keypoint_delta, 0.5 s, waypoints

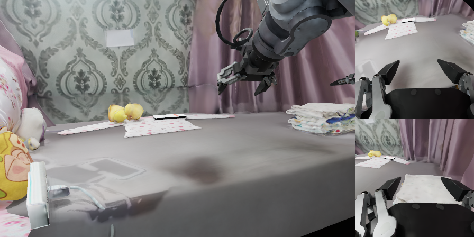R 602 81 1031, -53 30 79, 83 -1 56, 98. L 149 76 682, -16 59 79, 99 4 17, 96. Camera 263, 0 20 98, 100 1 0

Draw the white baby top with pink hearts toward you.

L446524590495531462551497523
